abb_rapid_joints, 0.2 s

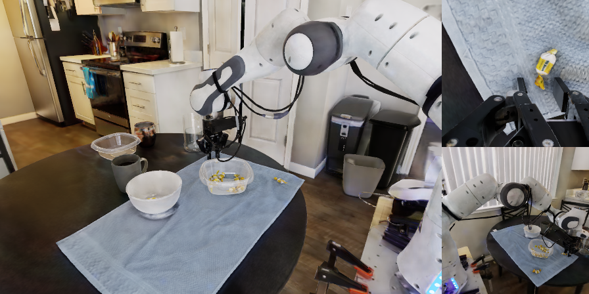R joints -12 59 -5 -70 5 128 4, 723 -203 14, 0 0 -100, 35 94 0, 34. Camera 130 571 502, 53 -74 -41, -82 -58 -1
MoveAbsJ [-12.1,58.7,-5.1,-70.1,4.6,127.8,3.9], vmax, fine, tool0;
g_MoveTo 33.5;

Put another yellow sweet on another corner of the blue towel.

MoveAbsJ [-11.7,54.2,-5.3,-74.6,4.9,127.9,5.0], vmax, fine, tool0;
g_MoveTo 33.3;
